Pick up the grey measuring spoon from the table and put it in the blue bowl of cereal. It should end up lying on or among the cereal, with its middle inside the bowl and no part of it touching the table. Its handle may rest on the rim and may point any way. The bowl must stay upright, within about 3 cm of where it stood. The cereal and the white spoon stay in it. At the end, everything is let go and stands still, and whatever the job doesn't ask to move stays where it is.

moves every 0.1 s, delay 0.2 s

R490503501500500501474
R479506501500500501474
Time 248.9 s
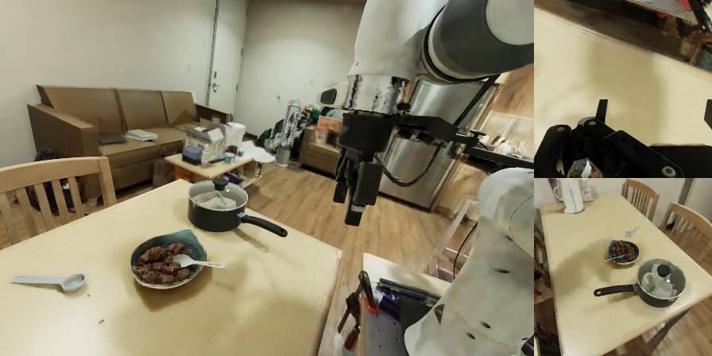C524 R547551341506599488490489401088e654458313

R465509502501500502476
R454511501501499502486
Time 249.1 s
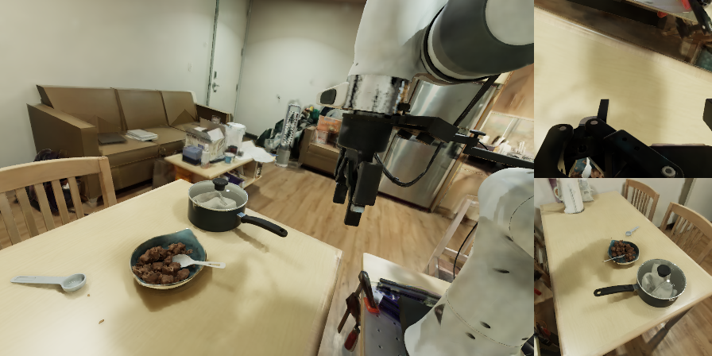C524 R546551341506599488490489401081e654457313

R448512500501499502495
R445513500
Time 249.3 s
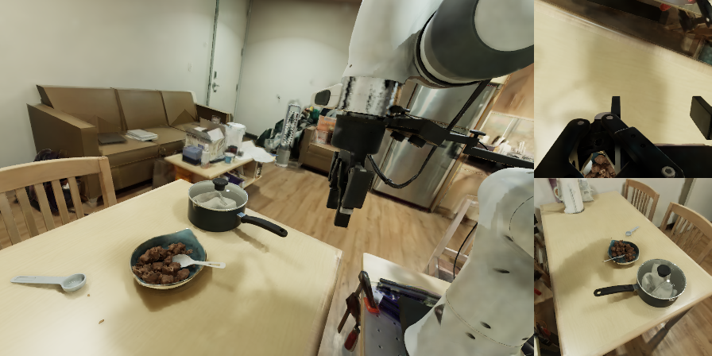C524 R542553341504599489491489401064e651456315

R444513501500500501500
R443513501500500501500
